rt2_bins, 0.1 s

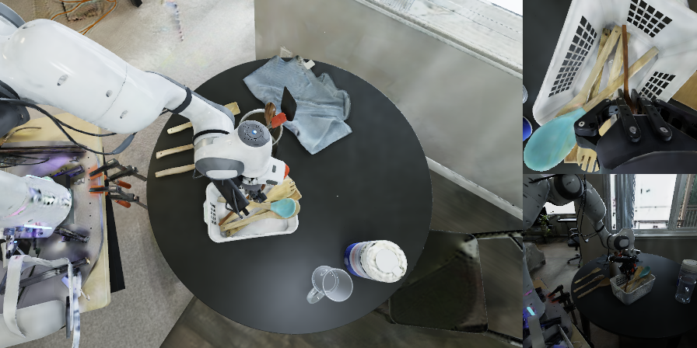R 600 -95 98, -11 -16 -98, -40 91 -10, 21. Camera 593 -284 938, 7 28 -96, 97 -23 0

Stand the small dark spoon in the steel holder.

0 127 127 135 132 121 128 254
